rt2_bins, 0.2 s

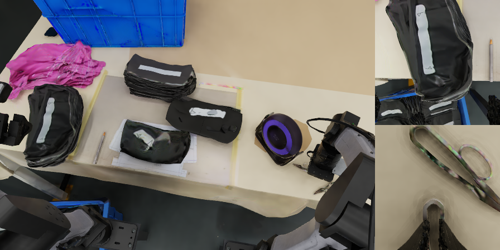R 278 -399 14, -10 -24 -97, -94 35 1, 11. L 199 447 248, 45 10 -89, 0 -99 -12, 93. Camera 23 -20 752, 43 7 -90, 16 -99 0

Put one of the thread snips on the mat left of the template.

0 128 128 146 125 124 128 255 128 128 128 128 128 128 0
